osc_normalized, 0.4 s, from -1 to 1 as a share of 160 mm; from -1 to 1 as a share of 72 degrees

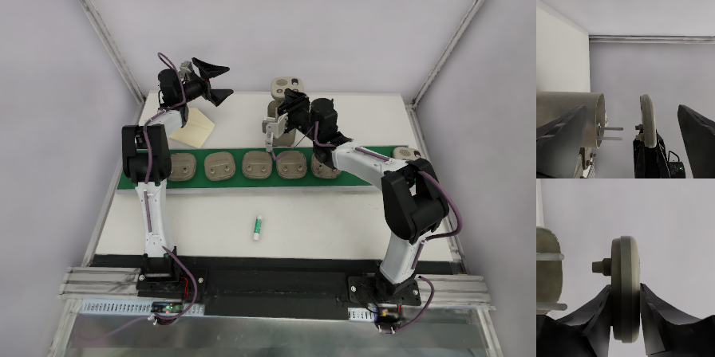R 504 -7 254, 74 67 -9, 10 3 99, 24. L 616 197 211, 69 -73 -1, 3 0 100, 88. Camera -124 11 844, 50 3 -87, 5 -100 -1

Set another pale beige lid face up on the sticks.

[-0.014, 0.017, -0.029, -0.001, -0.003, 0.001, 0.74, 0.000, 0.000, 0.000, 0.000, 0.000, 0.000, -1.00]
